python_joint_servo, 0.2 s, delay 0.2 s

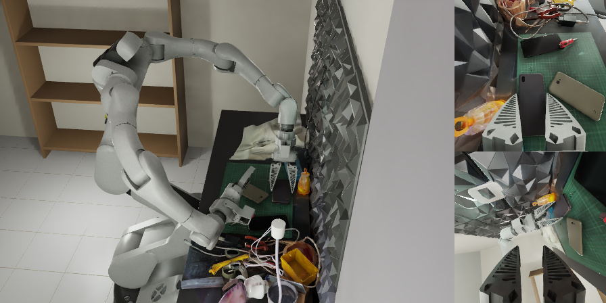R joints -2 -71 -118 -77 137 -51 64, 455 -143 172, 35 94 4, -26 14 -95, 60. L joints -14 18 108 -59 -44 25 -53, 585 -22 28, -1 -38 -92, -100 3 0, 72. Camera 525 -1549 1244, -9 82 -56, 99 11 0
right.servo_j([-0.040, -1.233, -2.055, -1.349, 2.396, -0.896, 1.121])
right.gripper.move(0.060)
left.servo_j([-0.250, 0.316, 1.889, -1.038, -0.767, 0.433, -0.924])
left.gripper.move(0.072)

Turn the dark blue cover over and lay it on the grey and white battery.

left.servo_j([-0.252, 0.297, 1.894, -1.032, -0.759, 0.456, -0.926])
left.gripper.move(0.062)
